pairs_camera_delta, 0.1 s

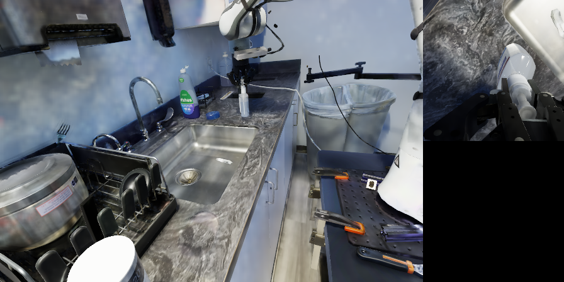R 145 -236 953, 14 88 45, -94 27 -22, 27. Camera 402, -14 -88 -46

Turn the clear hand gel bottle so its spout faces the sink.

position x=-18 y=-1 z=+8 rotation rx=-0.8 ry=-7.3 rz=-3.4 grip=-27
